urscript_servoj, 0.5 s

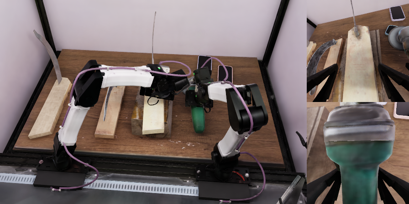R joints 19 76 39 -18 3 14, 315 -204 89, 57 14 -81, 10 -99 -10, 65. L joints -64 116 99 -59 -46 -56, 297 -30 166, 73 18 -66, 5 -98 -21, 87. Camera -668 -92 1045, 71 5 -70, 8 -100 0
servoj([0.3317, 1.3258, 0.6878, -0.3085, 0.0439, 0.2442]) # right
rq_move(67) # right
servoj([-1.1239, 2.0310, 1.7262, -1.0293, -0.8087, -0.9760]) # left
rq_move(3) # left

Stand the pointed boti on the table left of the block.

servoj([0.1808, 1.2540, 0.9442, -0.5273, -0.2723, 0.2030]) # right
rq_move(187) # right
rq_move(0) # left
